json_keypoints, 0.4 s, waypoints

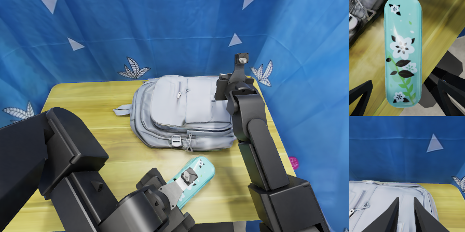R 590 -138 194, 93 7 -36, 8 -100 1, 21. L 236 35 122, 23 -29 -93, -77 -63 1, 99. Base. Camera 217 24 577, 50 1 -87, 1 -100 -1
{"right": {"points": [477.7, -146.4, 236.9, 587.9, -117.4, 194.0, 591.2, -158.7, 194.3]}, "left": {"points": [208.2, 69.8, 233.7, 189.5, -3.0, 122.9, 281.5, 72.3, 121.7]}, "base": [0.0, 0.0, 0.000]}

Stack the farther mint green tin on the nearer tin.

{"right": {"points": [477.7, -146.8, 235.6, 587.8, -117.9, 192.3, 590.9, -159.5, 192.4]}, "left": {"points": [207.6, 70.9, 243.5, 188.1, -1.5, 132.2, 281.7, 73.5, 131.7]}, "base": [0.0, 0.0, 0.002]}
